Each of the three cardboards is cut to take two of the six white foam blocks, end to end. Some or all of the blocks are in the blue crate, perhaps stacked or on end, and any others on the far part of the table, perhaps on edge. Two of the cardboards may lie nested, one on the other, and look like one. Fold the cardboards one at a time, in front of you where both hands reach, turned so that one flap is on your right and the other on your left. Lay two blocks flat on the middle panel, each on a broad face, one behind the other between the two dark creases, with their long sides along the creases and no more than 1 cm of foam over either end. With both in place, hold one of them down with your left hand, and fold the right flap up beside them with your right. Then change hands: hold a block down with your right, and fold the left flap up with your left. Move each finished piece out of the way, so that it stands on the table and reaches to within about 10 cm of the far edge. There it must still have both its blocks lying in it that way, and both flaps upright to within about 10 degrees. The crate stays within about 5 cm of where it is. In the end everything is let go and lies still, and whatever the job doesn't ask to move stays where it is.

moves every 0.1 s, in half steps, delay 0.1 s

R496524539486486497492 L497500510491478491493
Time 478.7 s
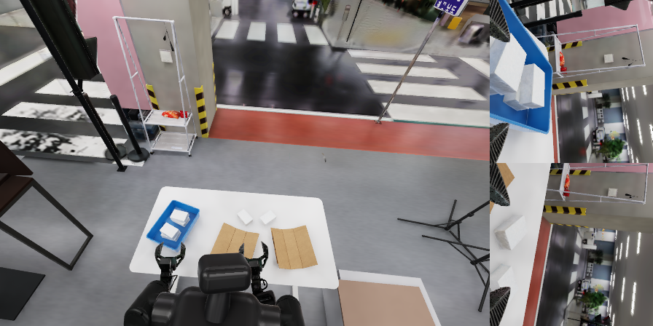C547 R513798379493512599599488509093e539774238 L400807381487514598599512512094e416770239

R494548579469470495492 L494498521482454482493
R505542612465464493493e586548638 L511482531482448476494e510528539
R506542622465462491500e604538675 L513478533484450476500e503540566
R502546626463458488500 L513478535484452476500
R498550627461458490500 L512480537484450476500
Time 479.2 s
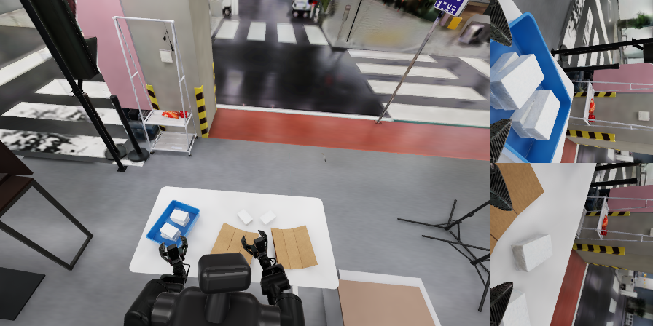C547 R511814400465544583590492542086e551778263 L397808385451536579586502552087e419775250

R500544621465462491500 L508478539484448476500e511548636
R503544614467466491500 L506478542484450477500e505536650
R503526568480480496500e524452620 L502480542484450479500
R507504529494496497500e519474546 L502484542482450480500
R504504502 L503488532491470487500e515500595
